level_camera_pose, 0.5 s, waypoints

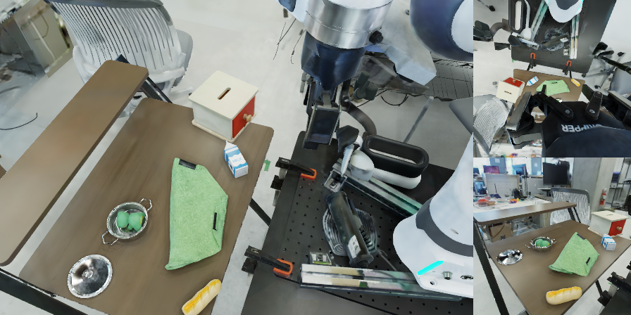R 113 398 357, -3 100 0, -13 -1 -99, 88. Camera 794, 0 80 60, 100 0 0
R528599339497600500487499401088

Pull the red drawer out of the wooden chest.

R528607349497600500487499401056
